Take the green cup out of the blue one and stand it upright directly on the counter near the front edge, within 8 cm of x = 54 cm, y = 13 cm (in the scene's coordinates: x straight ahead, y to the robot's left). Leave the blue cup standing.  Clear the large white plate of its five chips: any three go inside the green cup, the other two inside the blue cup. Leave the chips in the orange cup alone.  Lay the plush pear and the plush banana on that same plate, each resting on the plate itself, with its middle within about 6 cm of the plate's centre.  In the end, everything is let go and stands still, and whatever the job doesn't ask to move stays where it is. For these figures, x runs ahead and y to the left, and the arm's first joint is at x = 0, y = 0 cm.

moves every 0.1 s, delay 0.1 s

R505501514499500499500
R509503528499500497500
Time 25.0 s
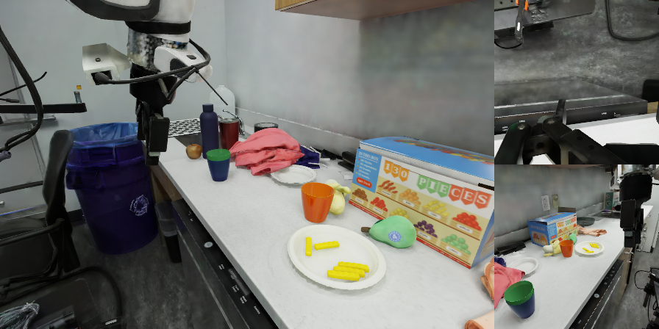C521 R448541369470594516455471585088e393448270

R509502529498500497500
R512503539497500497500
R514502544497500496500
R518503550496500495500
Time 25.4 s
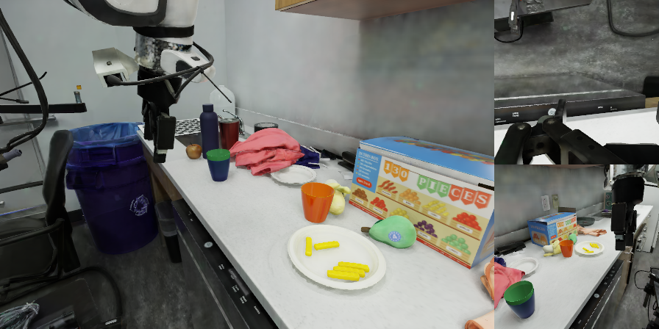C521 R450542376472595515454473585088e396447275

R516502542496500496500
R516503544496500496500
R518503546496500495500
R519502550496500494500
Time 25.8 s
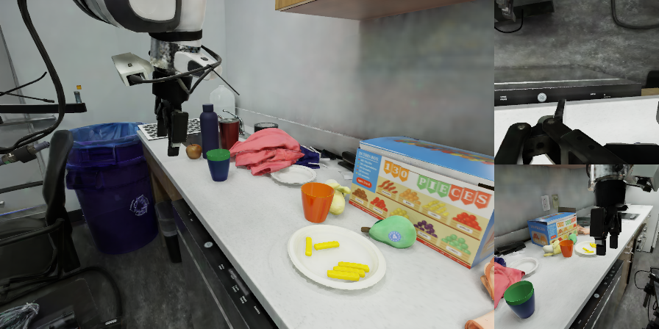C521 R454543387476596513452477585088e403445284

R516502543497500495500
R516502545497500496500
R517503546496501495500
R519503551496501495500
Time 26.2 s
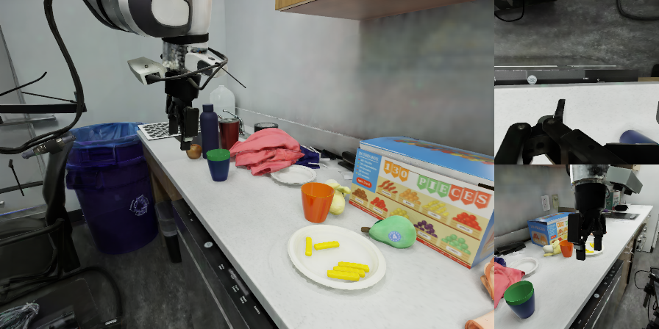C521 R458545398480597510451481585088e410446293

R516502544497501496500
R516503546497501496500
R518504547497501495500
R519504552497500494500
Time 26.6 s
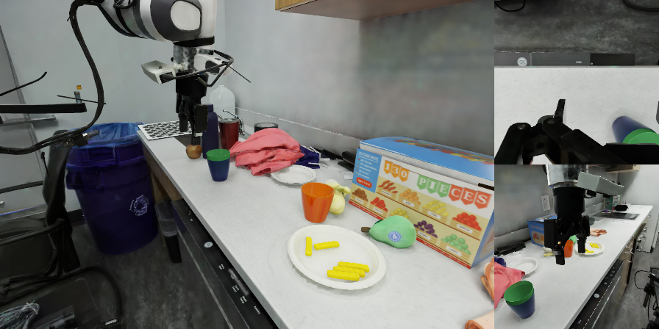C521 R461546408484598508450485585088e416447301

R515503544497500495500
R515504546497500496500
R516505547497501496500
R518506550496501495500
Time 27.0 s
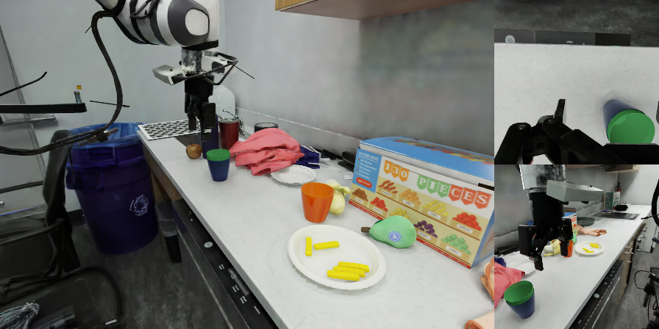C521 R466547420489599506449489585088e422451311

R514505541496501496500
R514508542496501496500
R514509540496501496500
R515508539496501496500
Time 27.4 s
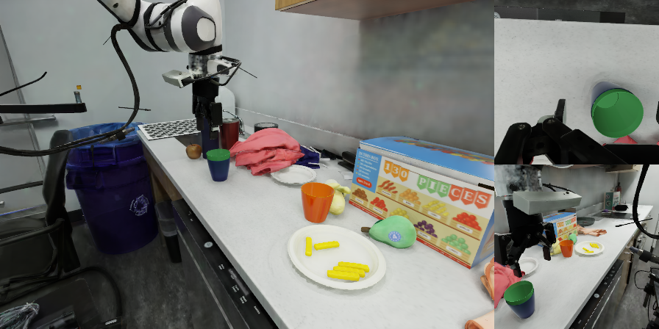C521 R470550432493600505448492585088e428456320

R514508536496501496500
R512506528497501497500
R511507522497501497500
R509507517497501498500
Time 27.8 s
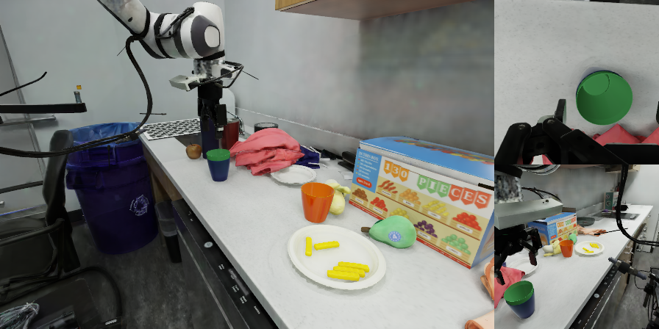C521 R473553442497600503447496585088e432463329

R508507513497501498500
R507506511497501498500
R507506509497502497500
R507505508497502497500
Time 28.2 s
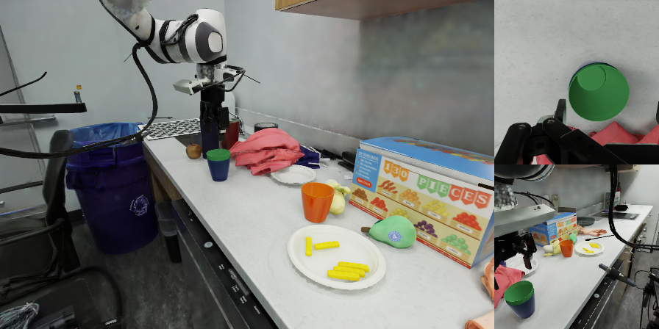C521 R474556446497600502447497585088e434466333

R506505508497502497500
R506504508498501498500
R505502506498501498500
R505500504
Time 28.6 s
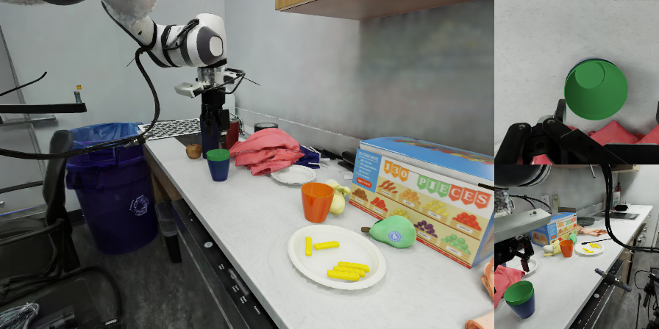C521 R474558447498600502447498585088e434468335

R505499502498501498500
R505498501498501498500
R504498501498501498500
R503498501
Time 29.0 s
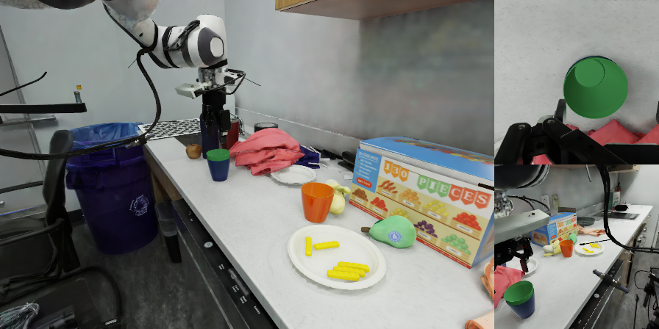C521 R475558448499600501447499585088e435469336

hold
hold
hold
hold
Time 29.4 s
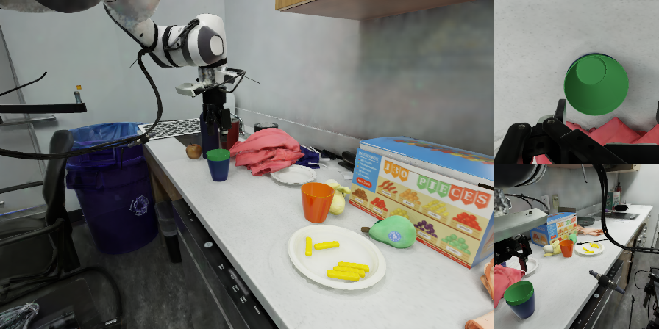C521 R476558448500600500448500585088e435470337

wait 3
R500510496
R500518493
R501525491
R501522492
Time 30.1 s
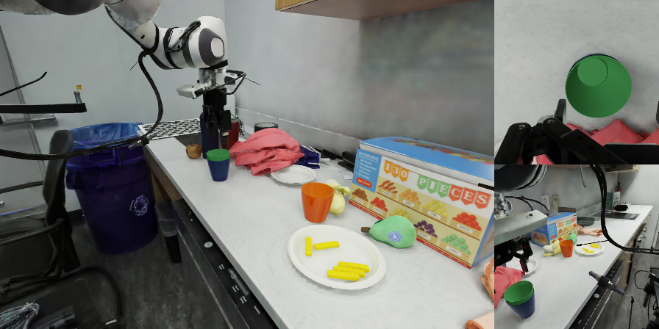C521 R476560448500600499448501585088e435470337

R500521494
R500517495
R500515496
R500514496
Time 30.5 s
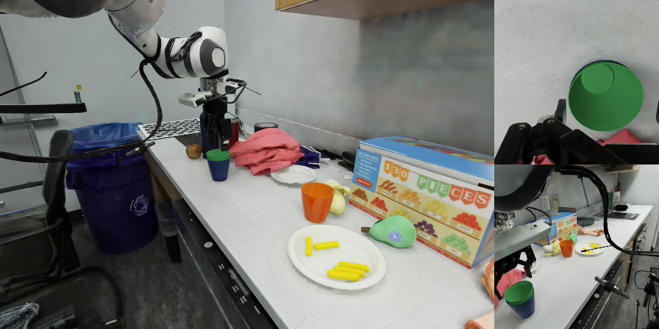C521 R476565447500600498448501585088e435471338

R500513497
R500513497
R500513497
R500511497
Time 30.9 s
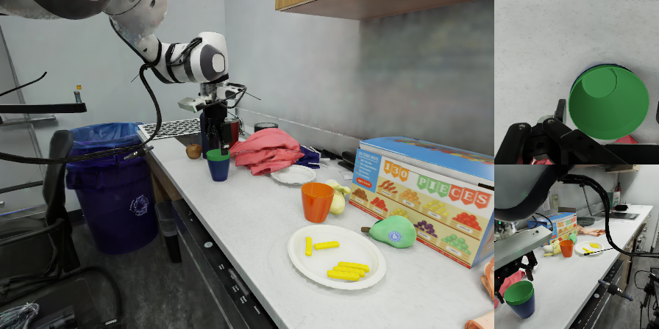C521 R476568446500600498448501585088e435471338

R500508497
R500505497
R501504498
R501503498
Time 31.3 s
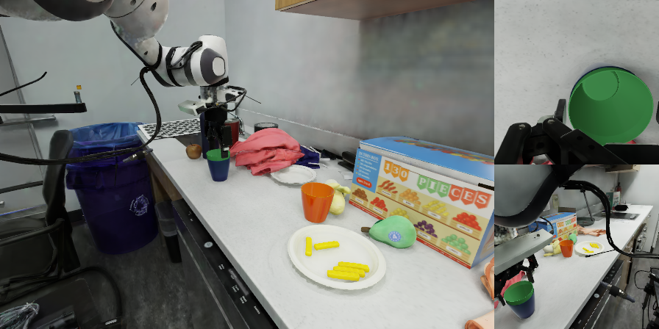C521 R476570446500600498448501585088e436472338

R500502497
R500500496
R500498496
R500496496
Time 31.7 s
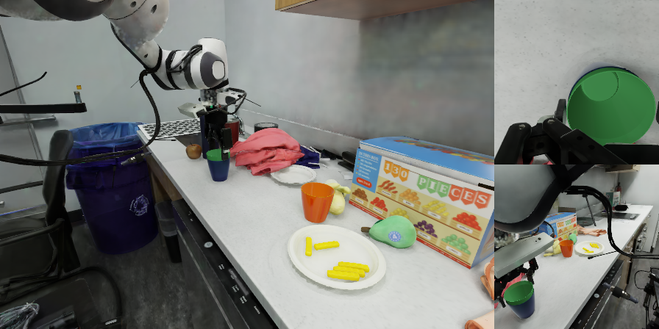C521 R476572446500600500448500585088e436472338

R499496497
R499496498
R498498499
hold
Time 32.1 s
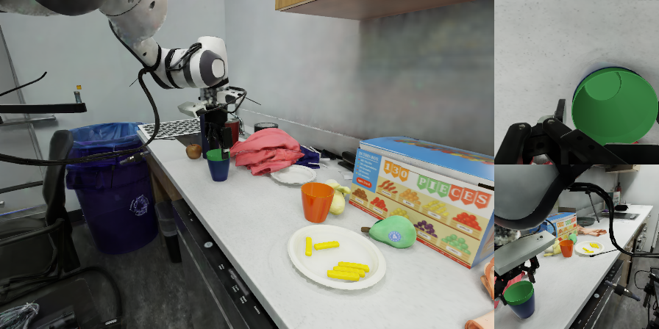C521 R476571445501600500448500585088e435471337

hold
R499502501
hold
hold
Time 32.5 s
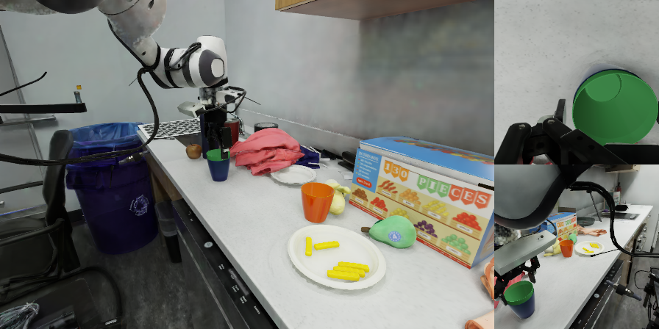C521 R476571445500600500448500585088e435470337

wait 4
R501501502500500500460
R501501502500500500460
R501500502500500500460
R501500502500500500460
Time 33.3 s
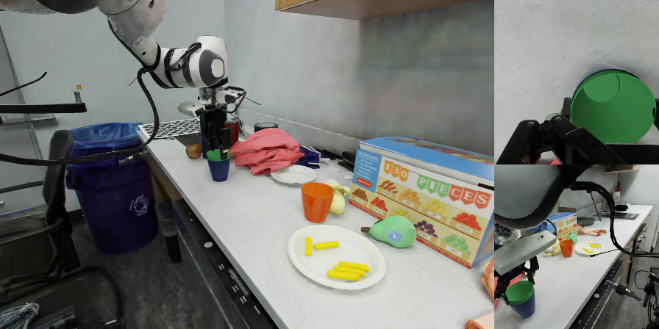C521 R476571445500600500448500585079e435470337

R501498501500500500460
R501495501500500500460
R500492501
R500489501
R500485501
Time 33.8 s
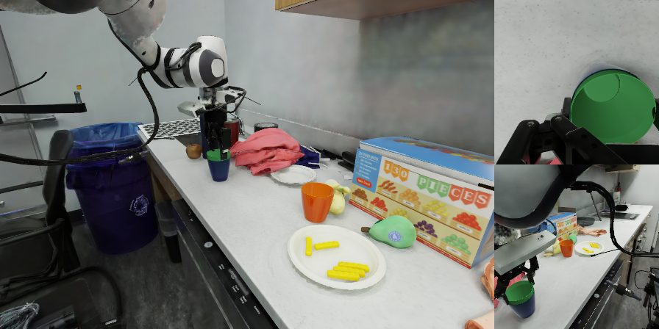C521 R476571445500600500448500585079e435470337

R500481500
R500469499
R499458497
R498452496
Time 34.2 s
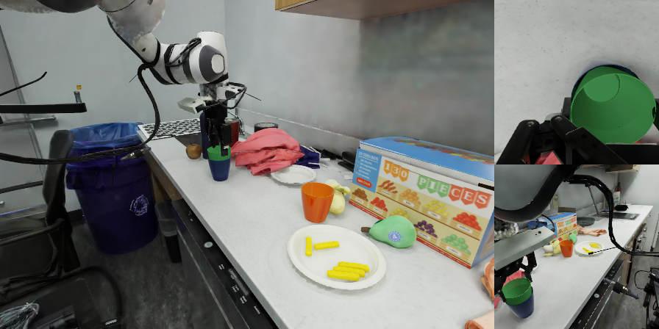C521 R477568446501600501448499585079e435470337

R497450496
R496464495
R496478496
R496490496
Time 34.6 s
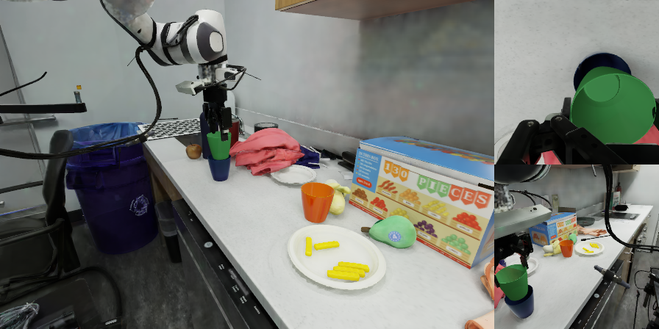C521 R477555446502600501448500585079e434467334

R496495496498500503490
R496496497498500503490
R496496497
R496496499
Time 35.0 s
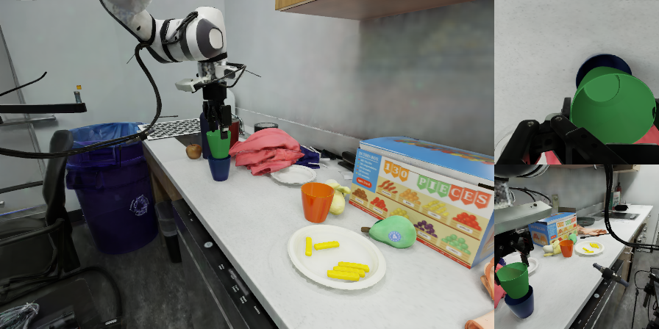C521 R477554445502600500448501585079e434467334

R497497501
R499498501
hold
hold
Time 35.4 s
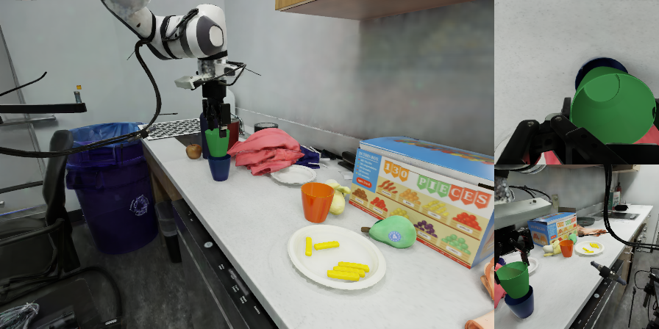C521 R476553445500600500448500585079e434467334

R501502501
R501502501
R501502501
hold
hold
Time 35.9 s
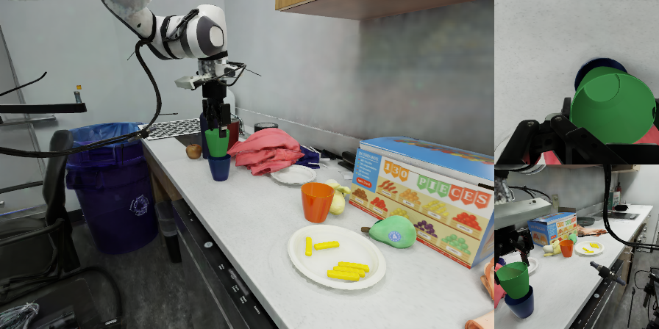C521 R476553445499600499448500585079e434467334

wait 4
R502491490500501499490
R505481479500502499490
R508483465500503499490
R509488452500504500490
R509496441500505500490
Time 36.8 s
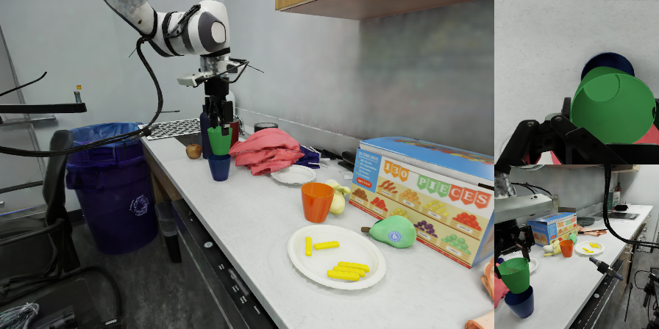C521 R479550443500600500450500586079e433466332

R505500448500504500490
R504506448501503499490
R502509448501503499490
R503512445501504499490
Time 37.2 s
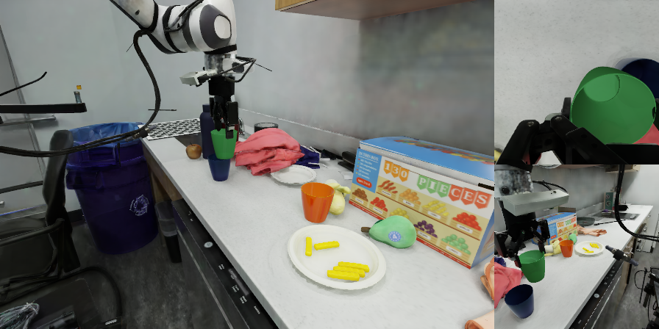C521 R482550432499600499453501588079e432461326

R502510452501503499490
R503512451502503499490
R503515451502503498490
R503518447502504498490
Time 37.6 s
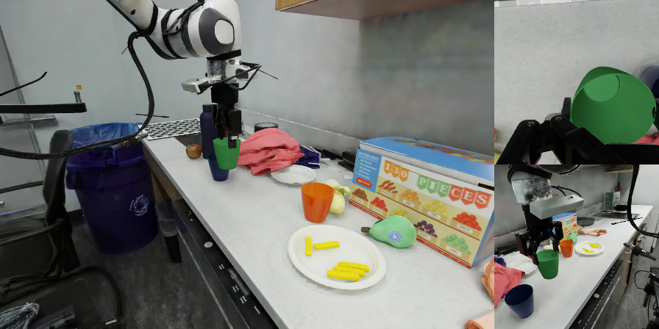C521 R485554419498600498456501590079e430456319

R501515455502503498490
R500519457502503499490
R499522461502503499490
R499525463502503499490
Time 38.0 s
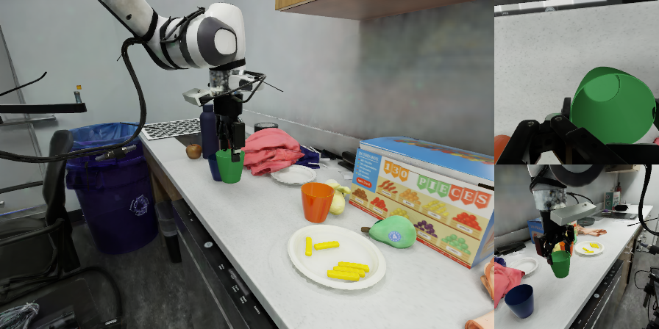C521 R488559410499600498459501591079e428453314

R499524467502503498490
R498517473502502498490
R496514480
R495511485
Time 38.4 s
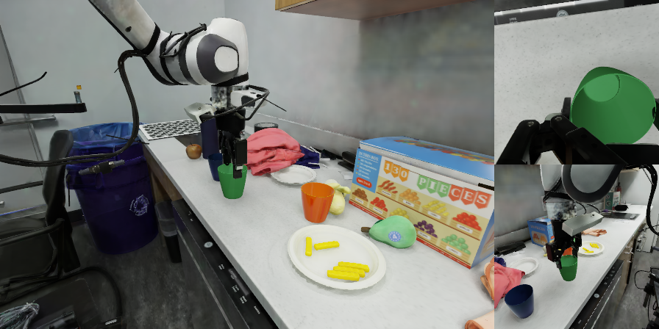C521 R489568402499600499462501593079e428453312

R495511488501501499490
R495510489
R496510490
R497511492
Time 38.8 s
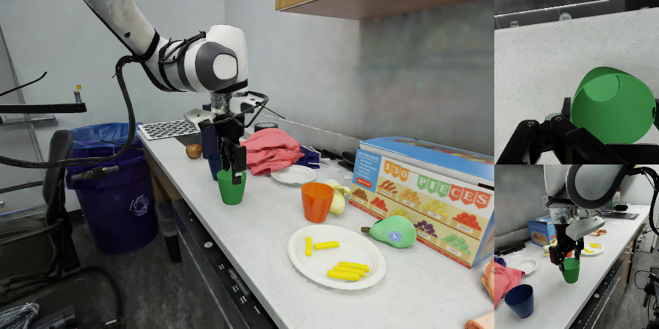C521 R489571400498600498463501593079e428453312

R498512493
R498513493
R498510494
R498508494
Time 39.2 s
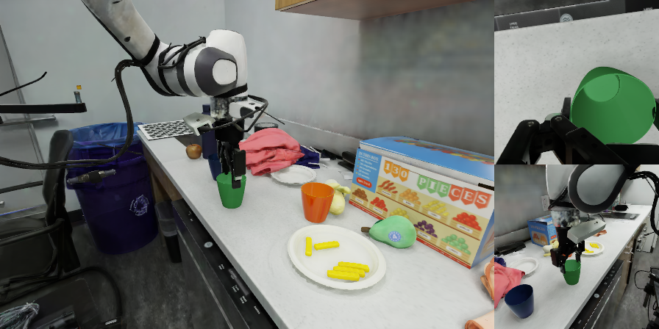C521 R488573399498600498463501593079e429453312

R498505495
R498503495
R499503495
R498503495
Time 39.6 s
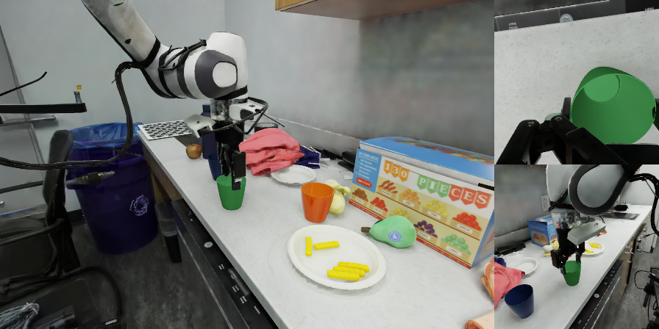C521 R488574399498600499463501593079e429453312

R498502494
R498501495
R498501495
R498501495
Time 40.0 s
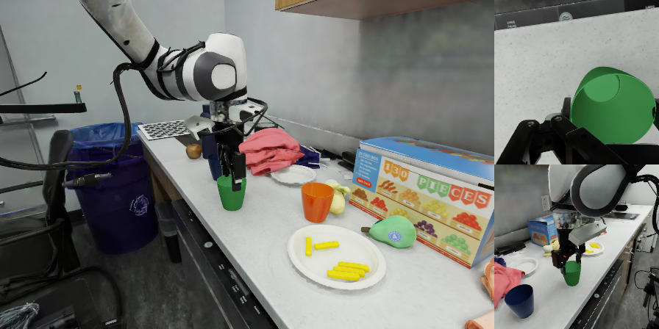C521 R489574399499600500463500593079e429453312

R498501496
R498501497
R498501498
R498501499
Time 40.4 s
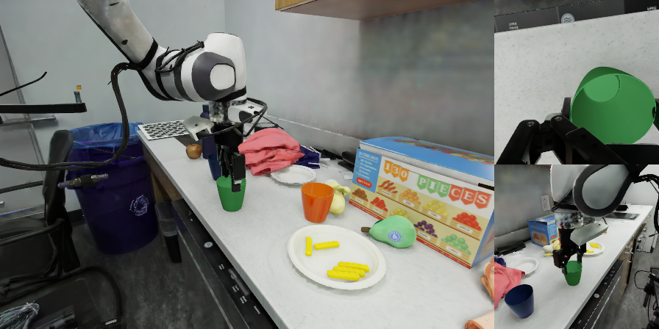C521 R488574398500600500463500593079e428452311

hold
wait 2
R499501500500500500514
R499500500500500499510
R499500500500500500510
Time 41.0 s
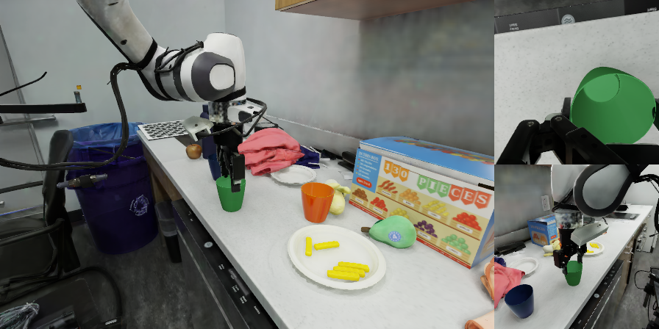C521 R488574398499600500463500593081e428452311

R501499501500500499505
R507481502501501499500
R511465501
R521460492501503499500
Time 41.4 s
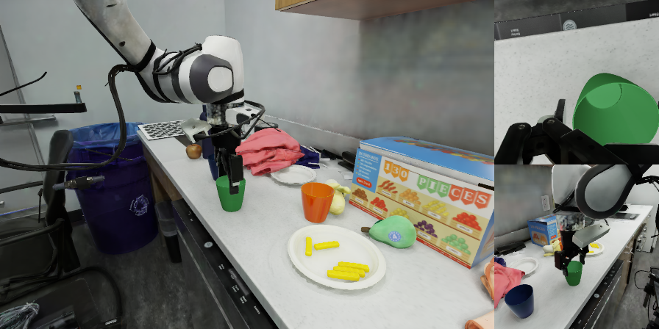C521 R487575397499600499463500593088e428452311

R529461483500504500500
R536466476500504500500
R530476479
R531483479500501501500
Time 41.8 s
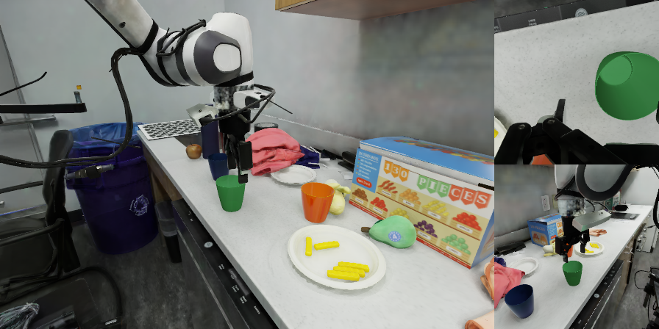C521 R494565392501600500469500595088e426450306

R532486478500501501500
R536487476500501502500
R531487480
R533488480500500502500
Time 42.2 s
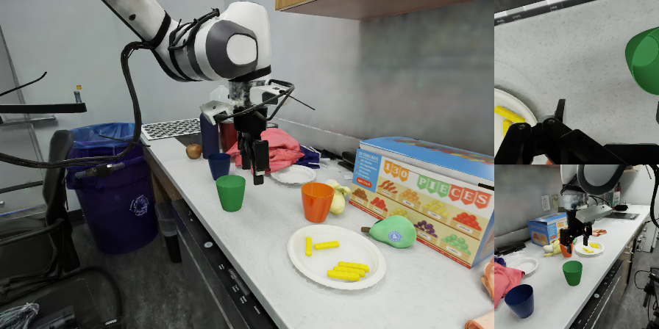C521 R502563385501600500472500596088e426450304

R534489480500501502500
R537490478
R532491482500500502500
R534494482501500502500
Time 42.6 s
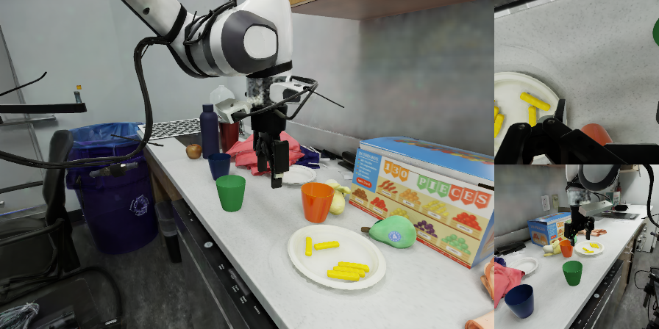C521 R512561376502600499475501597088e428450303

R536498482501501502500
R540500480501501502500
R535501485
R536506486501501503500
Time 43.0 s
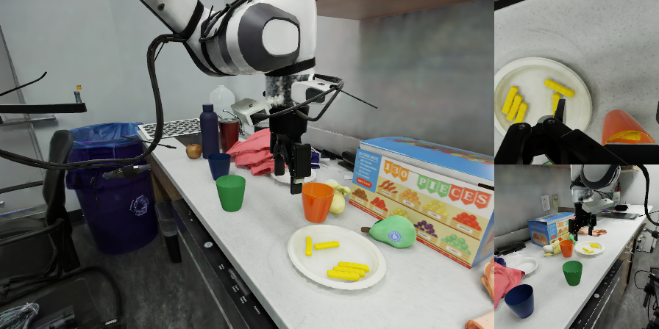C521 R521561368502600499479501598088e430450302

R537510486501501503500
R540514484501501503500
R534512489
R532520491502501502500
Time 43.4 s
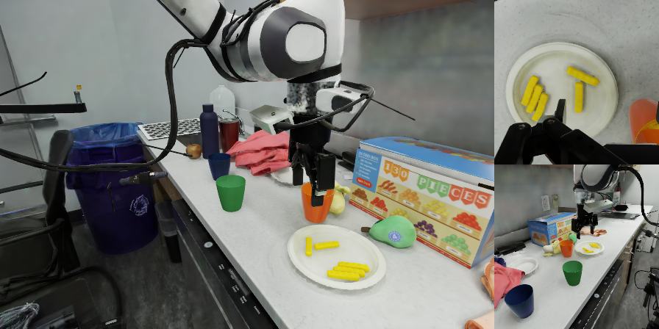C521 R530564360501600498482502598088e434452303

R529525495
R528528497503501501500
R527527498
R523520501
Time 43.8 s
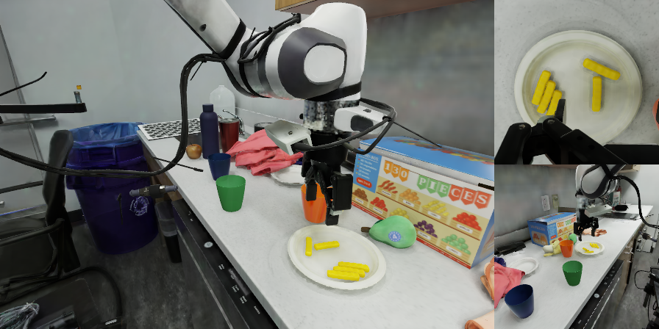C521 R534570356500600498485502599088e439454304

R519517504502500500500
R516514506
R514512507
R513511507
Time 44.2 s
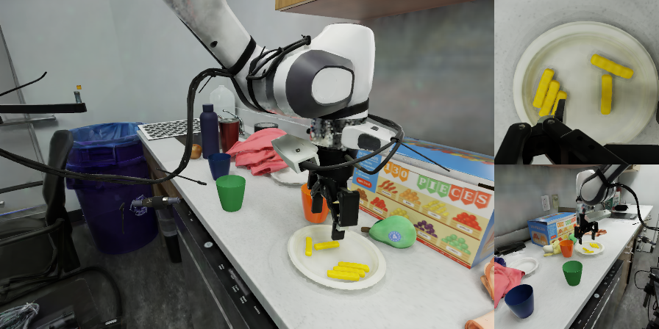C521 R537576354500600498486502599088e443456306

R513510507
R512510506
R512510506
R512510505502500500500
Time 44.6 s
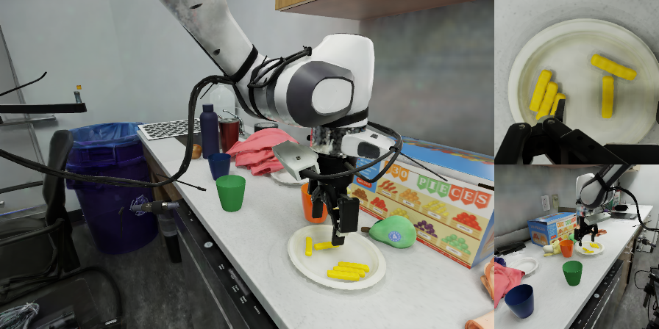C521 R538579354500600498486502599088e444457307

R512507505
R511505505
R511502506
R511500506
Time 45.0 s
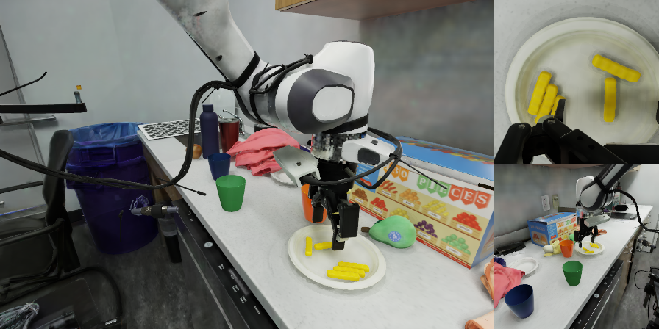C521 R538582354500600498486502599088e445458307

R511500506
R511500506
R510500506
R507501504
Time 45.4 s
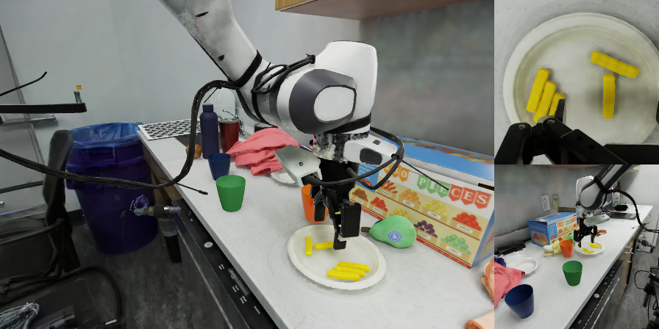C521 R540582354500600499487501599088e446458308

R504501503
R501501502
R499500502
R497499501
